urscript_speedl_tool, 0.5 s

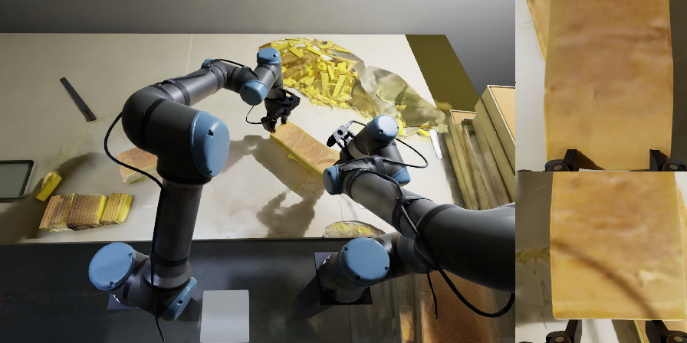R 292 909 551, -19 97 17, 69 0 72, 58. L 100 911 734, 18 97 -18, -69 0 -72, 58. Camera 988, 2 86 51, 100 -2 0

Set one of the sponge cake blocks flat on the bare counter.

speedl(in_tool([0.035, -0.035, 0.009, -0.01, 0.00, 0.07]), a=5) # right
rq_move(85) # right
speedl(in_tool([-0.035, 0.016, -0.009, -0.02, 0.00, 0.08]), a=5) # left
rq_move(87) # left
